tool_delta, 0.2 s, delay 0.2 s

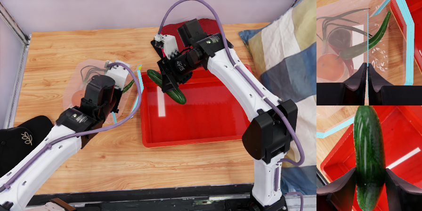R 34 713 389, -61 79 7, 58 38 72, 42. L -147 700 350, 12 59 79, 93 21 -30, 1. Camera 866, 0 92 40, 100 0 0

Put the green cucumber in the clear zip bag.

R516447481519524566493 L500500500500500500499
